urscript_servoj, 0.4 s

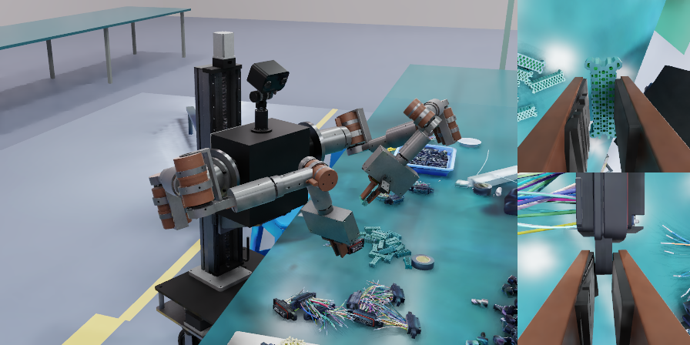R joints 19 54 -1 -93 109 74 -19, 541 -167 86, 9 39 -92, 100 -3 9, 9. L joints -28 74 8 -73 -152 84 -26, 464 59 155, -46 -39 -79, -54 -59 60, 13. Torso joints 194. Base. Camera 1447 -1394 861, -66 67 -34, 71 70 0
servoj([0.3292, 0.9433, -0.0153, -1.6219, 1.9033, 1.2918, -0.3274]) # right
rq_move(225) # right
servoj([-0.4941, 1.3002, 0.1310, -1.2694, -2.6470, 1.4599, -0.4519]) # left
rq_move(208) # left
set_torso([0.194])
set_base([0.000, 0.000, 0.0000])

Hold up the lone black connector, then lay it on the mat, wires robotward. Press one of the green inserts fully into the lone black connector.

rq_move(255) # right
servoj([-0.4737, 1.2194, 0.1273, -1.2343, -2.7363, 1.4678, -0.3173]) # left
rq_move(255) # left
set_base([0.000, 0.000, 0.0005])
